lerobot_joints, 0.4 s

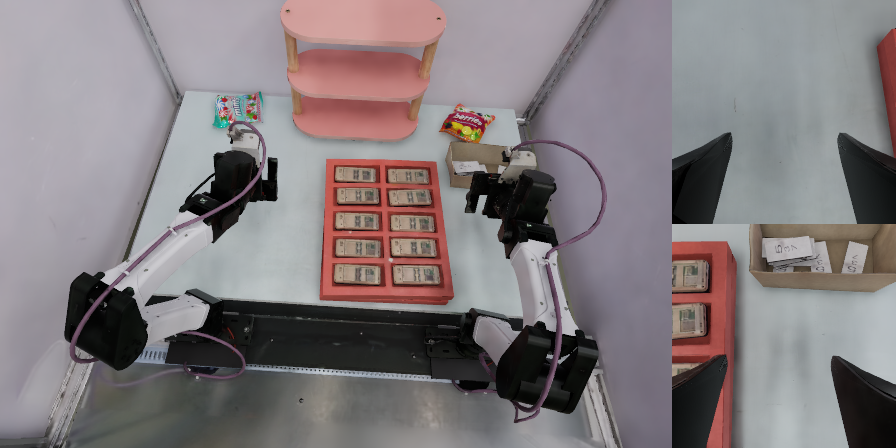R joints -10 58 40 -13 -9 -5, 317 -338 170, 86 1 -52, 1 -100 0, 86. L joints -23 63 43 -12 -19 -10, 324 226 174, 86 -1 -50, -3 -100 -1, 86. Camera -199 10 946, 47 1 -88, 6 -100 2
{"right_j1.pos": -10.4, "right_j2.pos": 58.2, "right_j3.pos": 39.6, "right_j4.pos": -13.5, "right_j5.pos": -8.8, "right_j6.pos": -5.4, "right_grip.pos": 99, "left_j1.pos": -22.6, "left_j2.pos": 62.8, "left_j3.pos": 42.6, "left_j4.pos": -12.3, "left_j5.pos": -18.5, "left_j6.pos": -9.9, "left_grip.pos": 99}

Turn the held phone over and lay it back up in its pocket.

{"right_j1.pos": -10.4, "right_j2.pos": 58.2, "right_j3.pos": 39.6, "right_j4.pos": -13.5, "right_j5.pos": -8.8, "right_j6.pos": -5.4, "right_grip.pos": 99, "left_j1.pos": -22.4, "left_j2.pos": 61.9, "left_j3.pos": 42.3, "left_j4.pos": -14.1, "left_j5.pos": -18.9, "left_j6.pos": -11.2, "left_grip.pos": 99}
